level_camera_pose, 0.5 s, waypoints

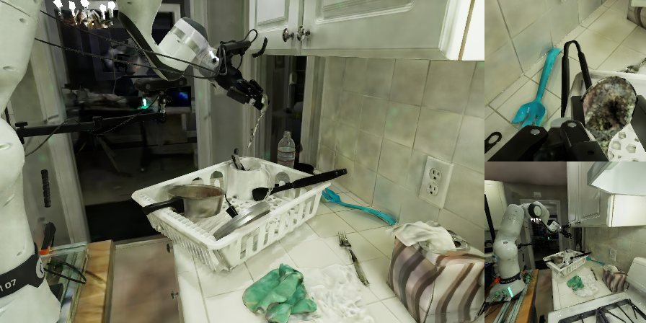R 60 144 896, 75 52 -41, -53 9 -84, 38. Camera 462, 0 34 94, 100 0 0
R515536474575552459447509416038

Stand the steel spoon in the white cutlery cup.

R518549481580544459452506413000
